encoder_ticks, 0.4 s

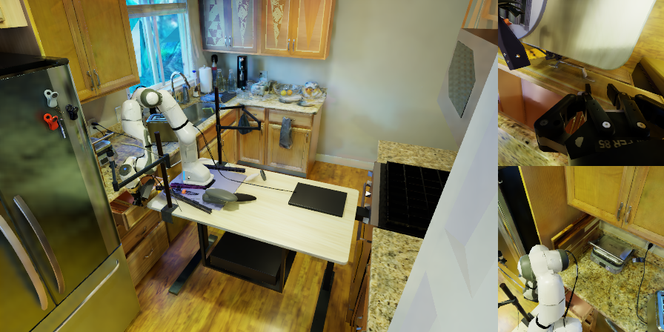R joints 38 25 26 -145 -49 142 95, 171 314 -58, 14 -34 -93, -20 91 -36, 29. Camera -1023 1468 1090, 32 -80 -50, -93 -38 0
2477,2334,2340,403,1491,3666,3128,29

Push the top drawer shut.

2598,2381,2267,455,1301,3618,3325,30
